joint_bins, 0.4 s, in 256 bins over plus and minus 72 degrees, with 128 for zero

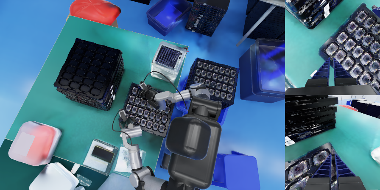R joints -1 -36 25 -107 28 59 -10, 412 -380 41, 76 -41 -51, -48 -88 0, 13. L joints -51 15 -46 -87 32 74 74, 418 -83 71, 34 -37 -87, -73 -68 0, 13. Camera 228 58 1381, 10 -27 -96, -95 -30 -1

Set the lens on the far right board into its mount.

112 129 128 119 105 157 106 15 125 131 123 128 131 126 124 15
